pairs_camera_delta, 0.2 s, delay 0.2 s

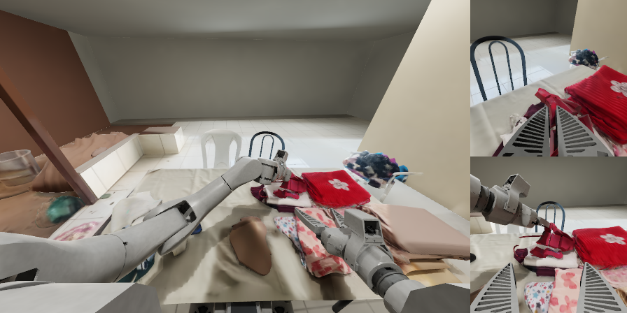R 288 200 493, 1 -14 99, 100 2 0, 119. L 281 86 745, 54 12 84, 80 24 -55, 11. Base. Camera 634, 0 -87 -50

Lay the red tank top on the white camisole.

L: position x=+3 y=+27 z=+40 rotation rx=-3.8 ry=+2.1 rz=-2.7 grip=-11 | base forward=+0 left=+0 turn_left=+0.0
